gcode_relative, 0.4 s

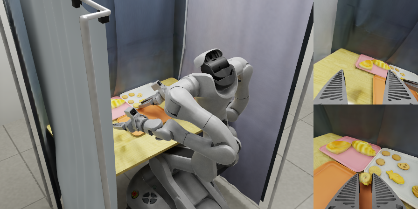R 539 -16 53, 70 42 -58, 52 -85 1, 36. L 360 264 184, 94 1 -34, 12 -94 31, 119. Camera -851 1013 1235, 64 -53 -56, -64 -77 0

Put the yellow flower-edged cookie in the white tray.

T1 G91 G1 X29.8 Y-38.0 Z0.0 A-0.1 B0.0 C-4.0 S33.7
T2 G91 G1 X0.0 Y0.0 Z0.0 A0.0 B0.0 C0.0 S119.0
